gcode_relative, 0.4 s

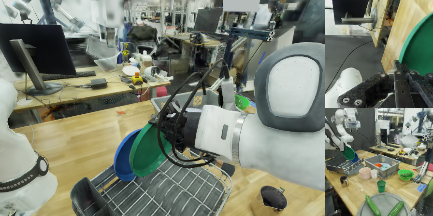R 471 509 299, 80 51 -33, -24 -23 -94, 3. Camera 161 584 546, 81 -25 -54, -28 -96 2

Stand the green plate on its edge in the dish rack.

G91 G1 X0.0 Y0.7 Z-3.1 A0.0 B0.0 C0.0 S0.2
